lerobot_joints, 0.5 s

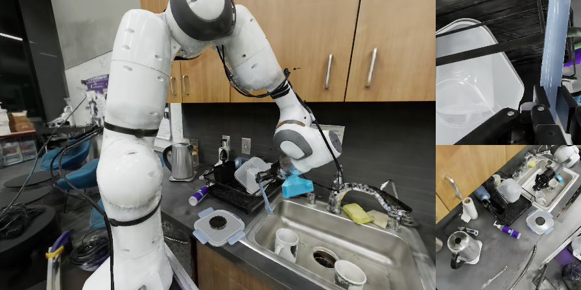R joints -12 13 -9 -131 57 112 -135, 491 -6 313, 10 77 -64, -97 22 10, 15. Camera -97 -399 638, 65 72 -24, 74 -67 -1
{"j1.pos": -11.9, "j2.pos": 13.4, "j3.pos": -9.4, "j4.pos": -130.6, "j5.pos": 56.8, "j6.pos": 112.5, "j7.pos": -134.6, "grip.pos": 17}

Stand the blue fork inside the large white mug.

{"j1.pos": -19.7, "j2.pos": 30.6, "j3.pos": -9.8, "j4.pos": -116.8, "j5.pos": 60.8, "j6.pos": 102.7, "j7.pos": -149.2, "grip.pos": 0}
